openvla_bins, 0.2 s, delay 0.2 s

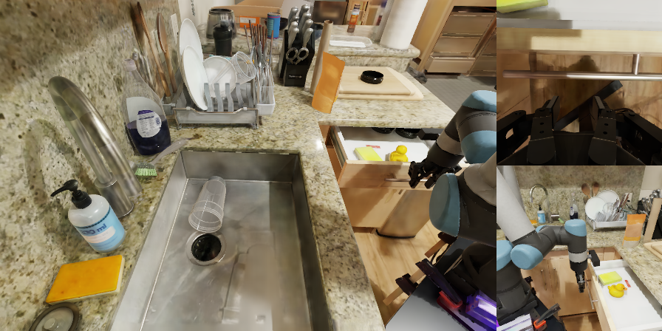R 547 56 756, 0 70 72, 100 2 -2, 40. Camera 638, 1 -74 -67

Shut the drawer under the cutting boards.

128 127 128 128 128 128 120
